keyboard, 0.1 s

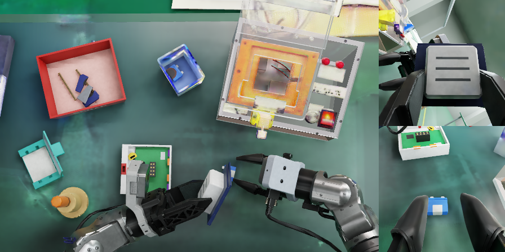R 97 811 47, -87 44 22, 24 -2 97, 33. L 34 723 7, 89 -27 36, -8 -88 -47, 50. Camera 859, 1 99 15, 100 -1 0

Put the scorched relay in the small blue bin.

R> r1 x1 L> x41
